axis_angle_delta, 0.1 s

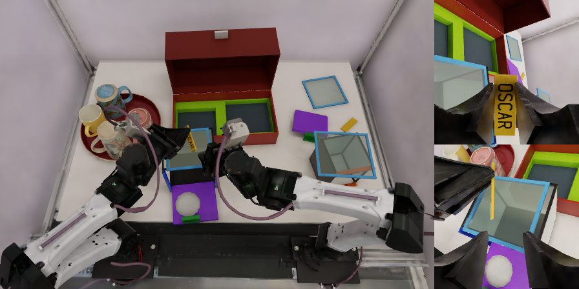R 208 45 252, 79 54 -28, 46 -83 -31, 43. L 275 123 251, 93 -35 -14, -7 -53 84, 25. Camera -174 9 981, 49 2 -87, 1 -100 -1

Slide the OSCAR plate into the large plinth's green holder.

right position: 0.0 0.0 0.0; rotation: 0.78 0.33 -0.53 0.1; gripper: 4.4
left position: 0.1 -3.1 3.4; rotation: -0.42 -0.82 -0.40 12.0; gripper: 0.0
